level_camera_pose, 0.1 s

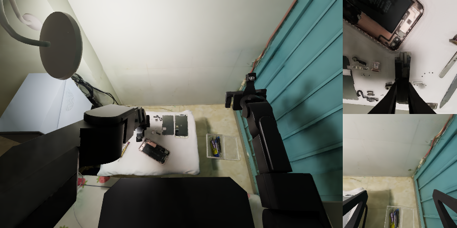R 291 514 388, 8 55 83, 99 -14 0, 99. L -155 763 336, 0 100 1, -99 0 -10, 15. Base. Camera 818, 0 87 49, 100 0 0
R573628347508555583599486500099 L461691334500600501401500490015 B500500500

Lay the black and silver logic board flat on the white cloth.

L462692334500600501400500494010
